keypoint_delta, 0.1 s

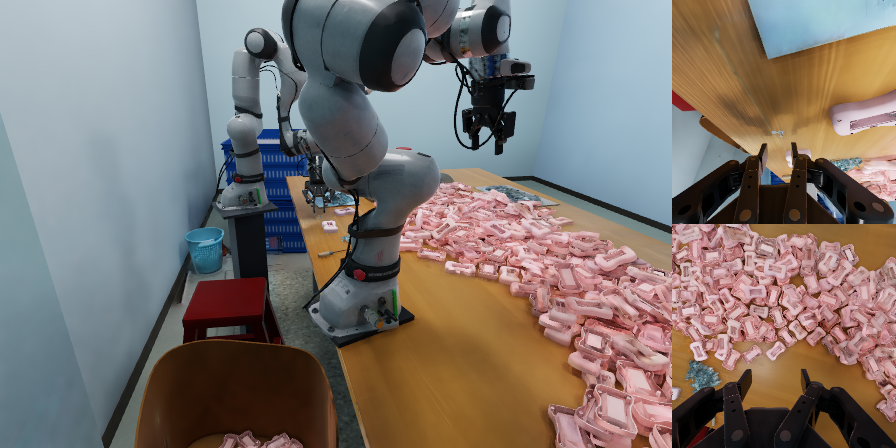R 383 168 956, 16 98 9, 48 0 -88, 70. L -67 493 1433, 4 74 -67, 100 -1 5, 36. Camera 527, 0 36 93, 100 0 0

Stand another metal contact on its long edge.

R500500500498500504502500496 L500519498492501501501499502
